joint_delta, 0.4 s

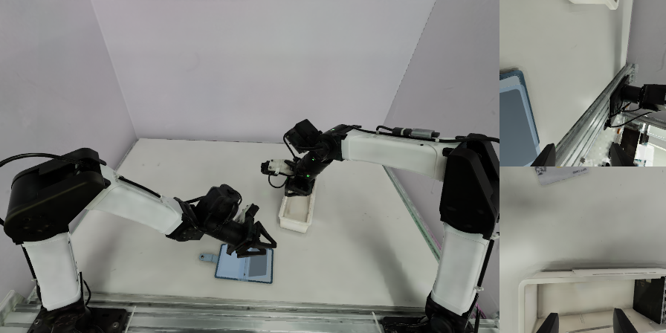R joints 41 109 90 -47 -1 -38, 342 -99 137, 29 28 -92, 95 -22 23, 40. L joints -58 105 50 18 29 -68, 171 -28 87, -5 -84 -53, -8 -53 84, 43. Camera -183 19 664, 76 0 -65, 2 -100 2

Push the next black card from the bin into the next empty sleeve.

R448601641410591448494 L483521535422472495501
